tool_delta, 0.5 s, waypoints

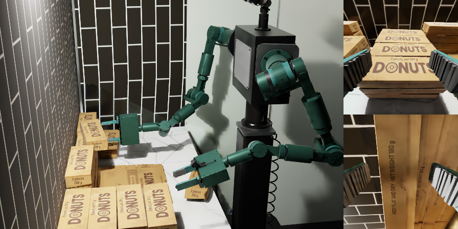R -327 770 1861, -98 4 -17, 4 100 1, 80. L 24 698 1253, -94 34 -10, -11 -2 99, 80. Camera 954, 0 34 94, 100 0 0

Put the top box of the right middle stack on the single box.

R500500511501500499500 L497499500500500500500
